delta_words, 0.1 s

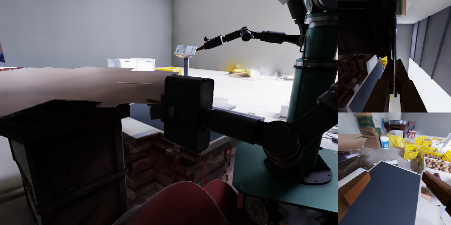R 192 1 1368, -88 35 33, 34 -4 94, 72. L -39 121 475, -72 -2 69, 2 -100 -2, 2. Camera 735, 0 29 96, 100 0 0

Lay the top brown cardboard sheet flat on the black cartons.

R right 0 L tipaway 0 open 23
